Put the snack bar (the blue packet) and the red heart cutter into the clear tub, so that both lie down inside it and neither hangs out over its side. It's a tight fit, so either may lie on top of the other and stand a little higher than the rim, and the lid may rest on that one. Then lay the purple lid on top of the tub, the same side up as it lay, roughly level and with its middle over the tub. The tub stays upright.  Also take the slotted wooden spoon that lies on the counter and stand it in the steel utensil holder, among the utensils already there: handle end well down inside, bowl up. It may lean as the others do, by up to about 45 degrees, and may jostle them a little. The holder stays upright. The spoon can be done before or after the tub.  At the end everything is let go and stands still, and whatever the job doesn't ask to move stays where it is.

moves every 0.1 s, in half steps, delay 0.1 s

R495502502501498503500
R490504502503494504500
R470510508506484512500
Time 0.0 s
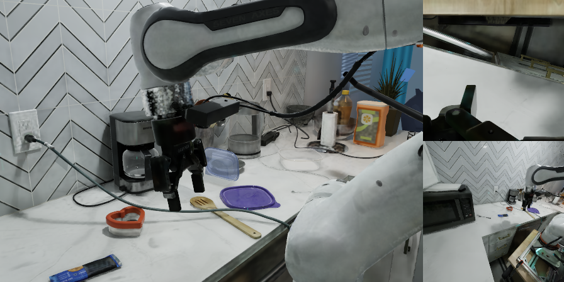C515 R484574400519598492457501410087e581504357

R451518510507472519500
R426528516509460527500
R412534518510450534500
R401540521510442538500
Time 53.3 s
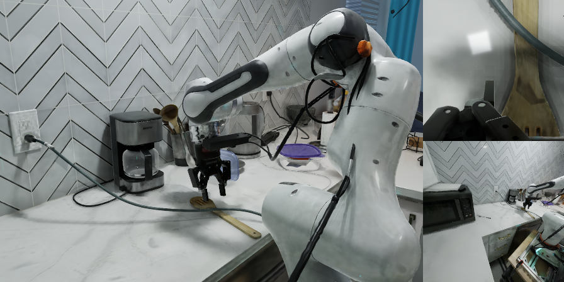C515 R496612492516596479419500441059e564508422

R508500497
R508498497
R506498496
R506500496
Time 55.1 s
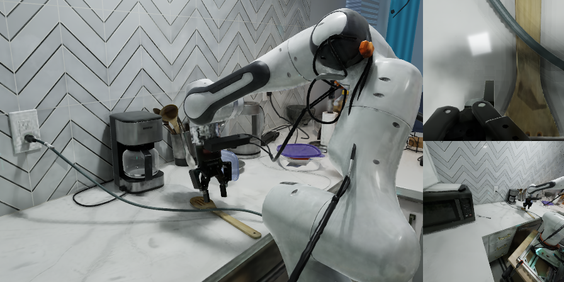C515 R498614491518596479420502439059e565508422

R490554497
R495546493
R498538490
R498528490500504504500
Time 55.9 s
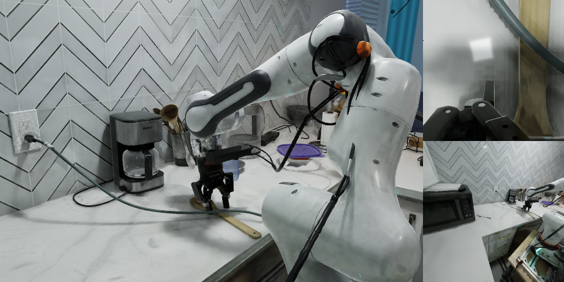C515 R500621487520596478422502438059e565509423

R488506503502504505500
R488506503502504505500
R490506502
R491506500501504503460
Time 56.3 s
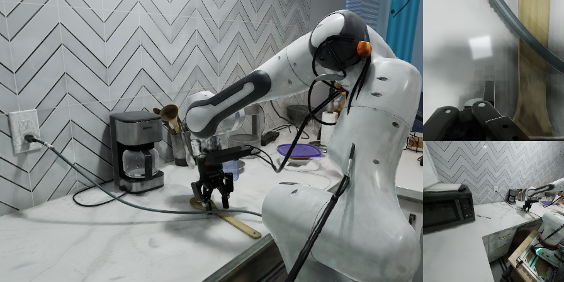C515 R499621488518596479421502438059e565509423

R494504499501502503460
R496504500499502502460
R498502499499500502460
R498502499499500502461
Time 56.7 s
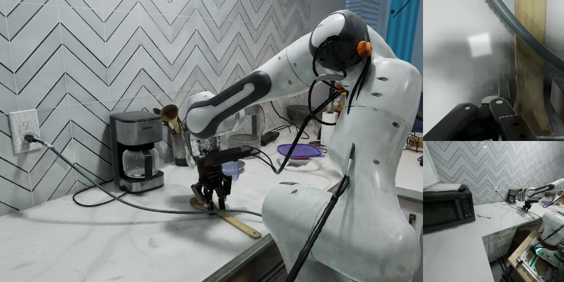C515 R498621488518596480421502439029e565509423

R498504499497500501470
R497504496497500501476
R497504496497500501476
R497504496497500501476
R497504496
R497504496
R497504496
R497504496
R497504496
R497504496
R497502501
R496502505497498501490
R490500522497494501490
R484498539498490499490
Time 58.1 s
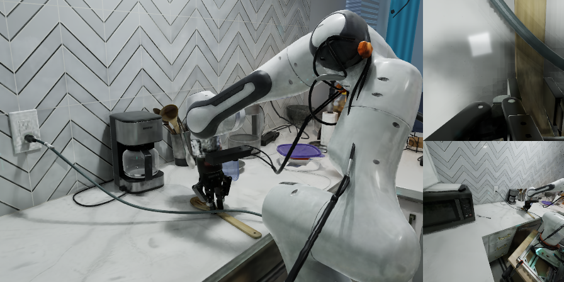C515 R498621488517596480421501439023e565509424

R483498563498480499490
R486498580498472499490
R500496589498466499490
R509496593496464498490
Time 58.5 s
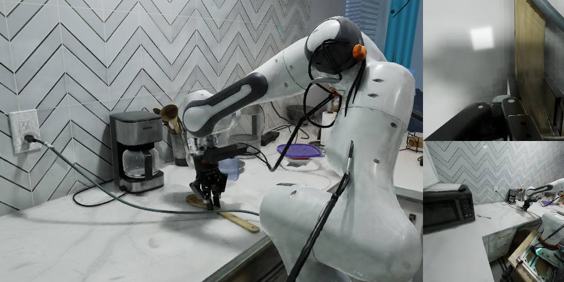C515 R496621497519597483427502432024e564512428

R516484587496466498490
R500500500500500500490
R500500500500500500490
R495506478
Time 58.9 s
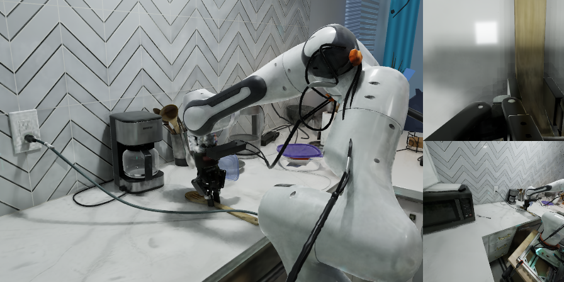C515 R496621501519597484430502428023e564515431

R496506480
R498506481
R499506484
R499506484
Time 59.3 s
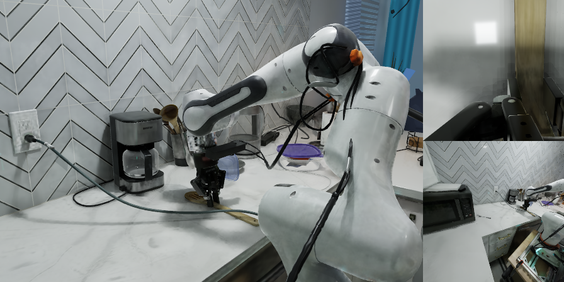C515 R496621500519597484430501428023e564515431

R499506484
R499502484
R501500485
R502496492498498499490
R503490499498496499490
R507490517498488499490
R512488535498480499490
R515478552498476499490
R517468566500476500490
R511440565500482500490
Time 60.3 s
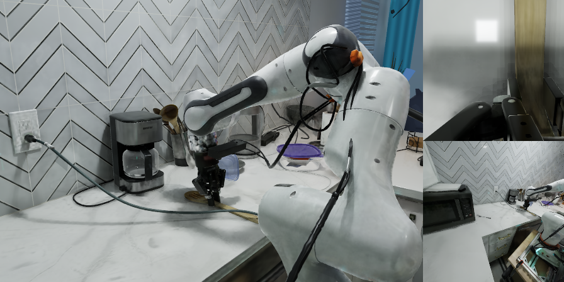C515 R497621504519597485436501423023e564516432

R505416560500488500490
R495380562505496504490
R481352562509502509490
R470334568514510518490
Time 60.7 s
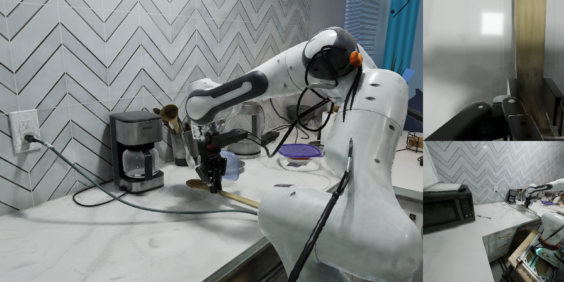C515 R497610513516598489437502422023e564516432

R465324572516516521490
R465328583521520526490
R459332589525524527490e485484489
R450344600532528531490e485488495
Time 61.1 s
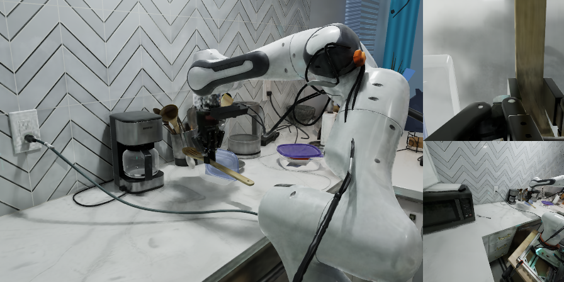C515 R492588527503600499430501429023e563515431

R439354608537532533490
R431368616541534535490
R428376623544536534490
R426386626547534531490
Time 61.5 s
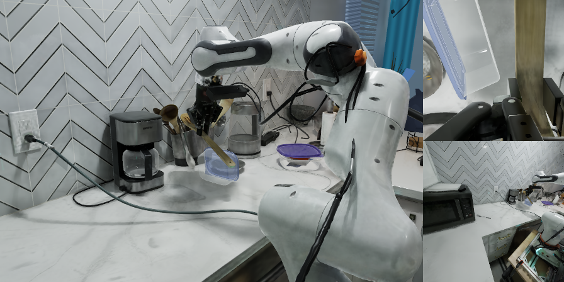C515 R484570544486597520418500443023e562515432

R429392630549534528490
R443414606540526519490
R456430579530520512490
R472446549520512505490
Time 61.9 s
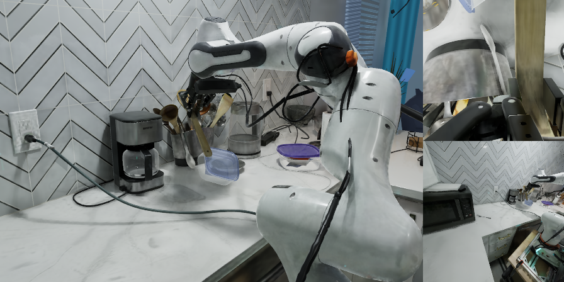C515 R476560560479588541410499456023e559516434

R483456530513506502490
R490460520509502500490
R493464514507500499490
R492466512508500497490
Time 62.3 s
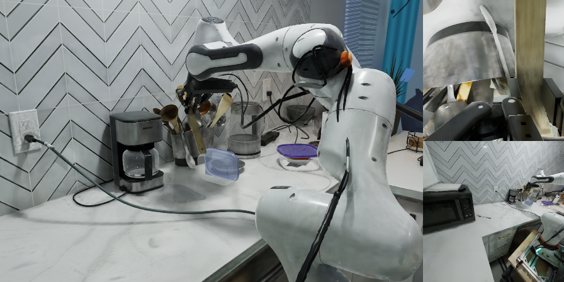C515 R475559563478587544409498459023e557516435

R490466511508500497490
R492470507506500496490
R496478503
R502488501
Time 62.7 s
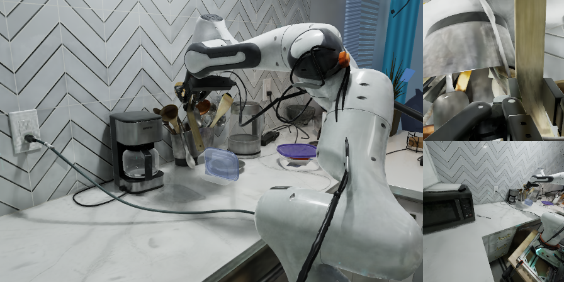C515 R473555564477586546409498459023e556516435

R508494497
R509498495
R507502495
R504504495
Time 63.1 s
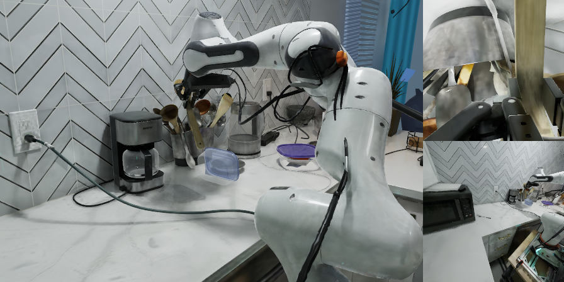C515 R473554565479585548409500459023e555516435

R503506495
R503506495
R501504494
R500504496
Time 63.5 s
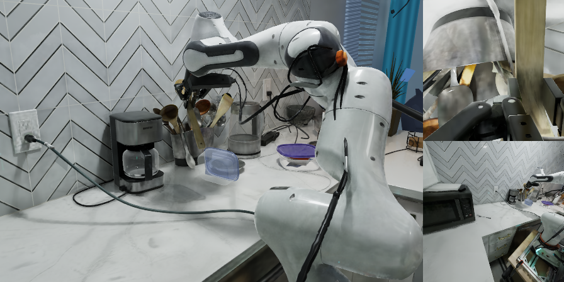C515 R474554564480586547409501459023e555516435

R500502496
R500502496
R499502497
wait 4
R503492508505498504490
R505484518510494507490
R511464545523490513490
